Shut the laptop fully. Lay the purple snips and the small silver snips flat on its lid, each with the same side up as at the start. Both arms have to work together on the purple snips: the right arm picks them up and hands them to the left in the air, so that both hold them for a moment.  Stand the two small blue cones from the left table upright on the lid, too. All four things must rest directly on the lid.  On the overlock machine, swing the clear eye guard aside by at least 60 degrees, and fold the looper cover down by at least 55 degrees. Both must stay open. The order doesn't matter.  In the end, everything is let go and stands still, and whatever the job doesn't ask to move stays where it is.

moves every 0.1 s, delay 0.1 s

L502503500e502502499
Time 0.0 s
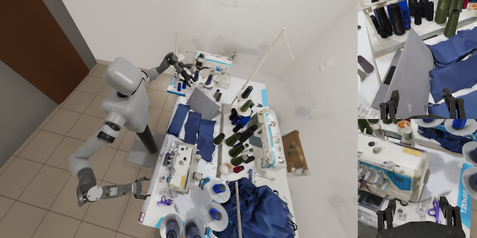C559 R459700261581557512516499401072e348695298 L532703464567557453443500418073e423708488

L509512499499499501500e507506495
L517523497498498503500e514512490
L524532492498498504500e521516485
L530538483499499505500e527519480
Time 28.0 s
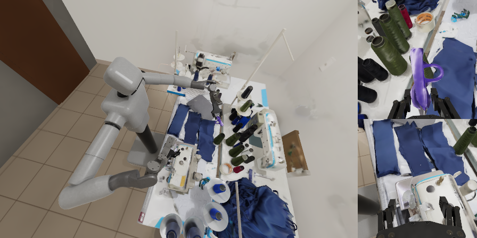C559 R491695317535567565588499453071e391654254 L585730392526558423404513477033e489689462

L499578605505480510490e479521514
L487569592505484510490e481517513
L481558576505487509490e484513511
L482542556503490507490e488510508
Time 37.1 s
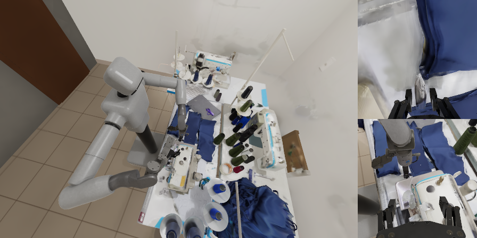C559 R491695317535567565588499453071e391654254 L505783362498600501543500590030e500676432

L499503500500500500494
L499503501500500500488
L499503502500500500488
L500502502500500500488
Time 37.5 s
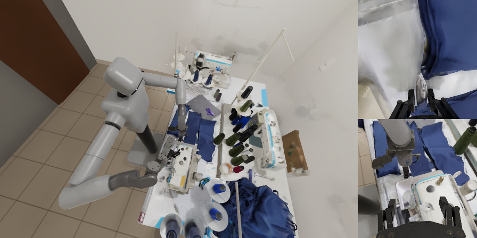C559 R491695317535567565588499453071e391654254 L505783362498600501543500590020e500676432

L500502502500500500490
L500502502500500500494
L499502501501500500494
L499494501501500500494
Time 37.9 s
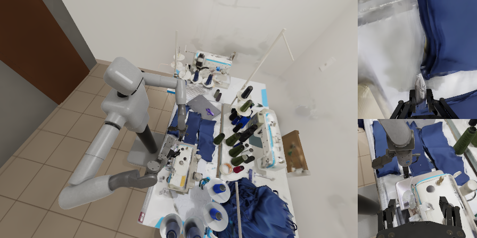C559 R491695317535567565588499453071e391654254 L505783362498600501543501590018e500675432

L500486501500500500504
L501464500
L501447499
L503463496e504472504
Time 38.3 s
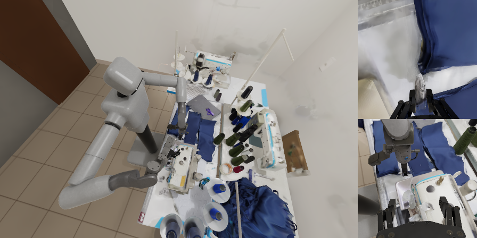C559 R491695317535567565588499453071e391654254 L504774364497600502543500590018e501672434

L503486496e502485498
L501498500
hold
L498499499
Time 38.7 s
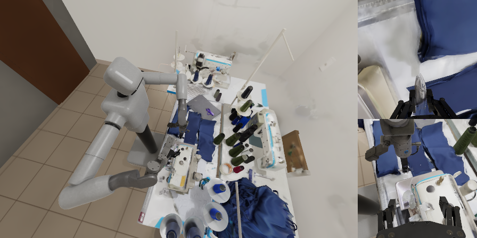C559 R491695317535567565588499453071e391654254 L505768363498600501543500590018e501666435

L498499499
hold
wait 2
L502500499499498500500e500501501
L509499497498491500500e500504505
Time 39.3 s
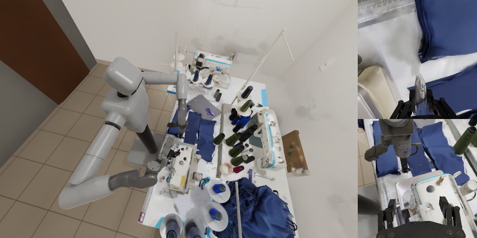C559 R491695317535567565588499453071e391654254 L505768363498600501543500590018e501666435

L520497497495483500500e499509512
L533497500493474500500e498513519
L542497506493467500500e496516524
L550497515493461500500e494518527
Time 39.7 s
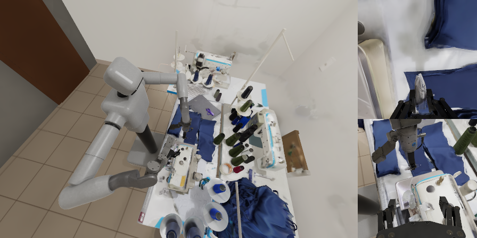C559 R491695317535567565588499453071e391654254 L514766362499600493516508598018e501669440

L556498528493455501500e492519531
L560501545494451502500e489519534
L559504561496448503500e487519536
L554507576498446505500e484517536
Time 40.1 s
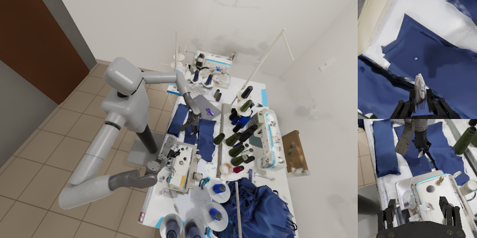C559 R491695317535567565588499453071e391654254 L538765375506599485452516586018e497676453

L545509588499446506500e482515536
L535509597500447506500e480513535
L523509600501449507500e479510534
L512508597502453507500e480507530
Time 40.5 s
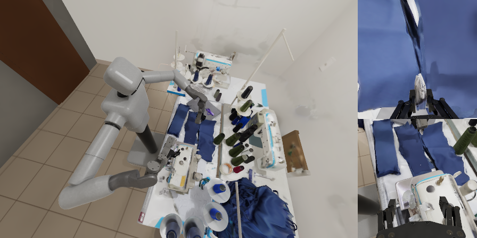C559 R491695317535567565588499453071e391654254 L555768410508599490404511527018e490682467

L503506590502458506500e481505527
L496504578501463506500e482503523
L493502565501470505500e485502518
L493501548501478504500e489501513
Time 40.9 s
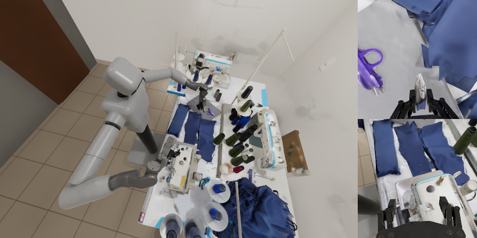C559 R491695317535567565588499453071e391654254 L556770444504600496405502470018e483683477

L494501528501487503500e494500507
L497501512500495501500e497500503
L499500503
L500500502
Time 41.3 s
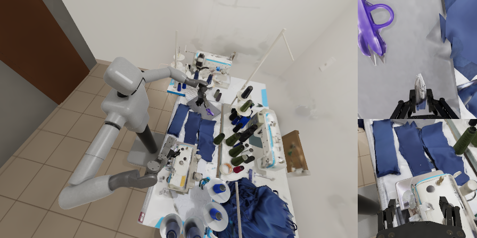C559 R491695317535567565588499453071e391654254 L554770454502600497411500455018e480684480

hold
hold
L500505501
L500510501
L499514501
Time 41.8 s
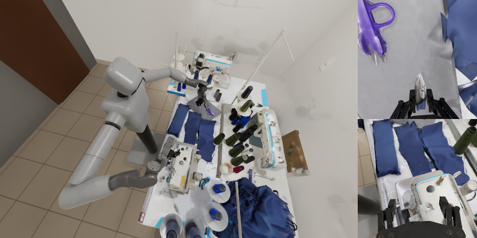C559 R491695317535567565588499453072e391654254 L554771454502600497411500455018e480684480

L499514500
L499513500
L499513500e504499496
L500508501500500500514e503496498
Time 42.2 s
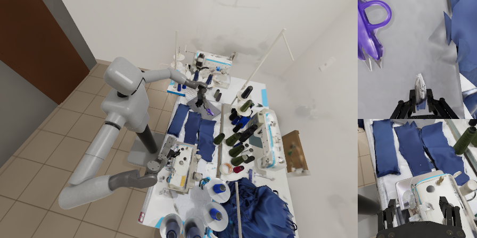C559 R491695317535567565588499453072e391654254 L554776454502600496411500455018e480686479

L500502503502500500511
L501499501501500500507
hold
hold
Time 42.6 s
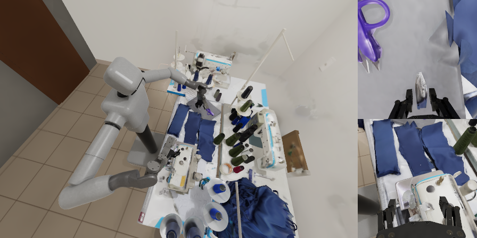C559 R491695317535567565588499453072e391654254 L554777454502600497411500455028e481685478

hold
L500490501
L500479500
L497470501494495495507
L493467502489491491507
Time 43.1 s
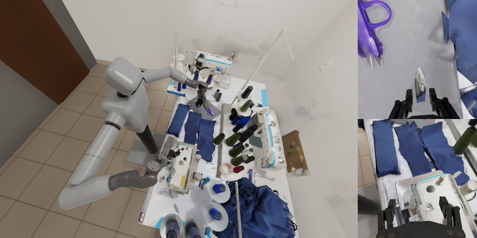C559 R491695317535567565588499453072e391654254 L554772454503600495411500454029e479683481

L489468506488490490512
L488470503488491490508
L488471504488490491512
L488472505488490491508
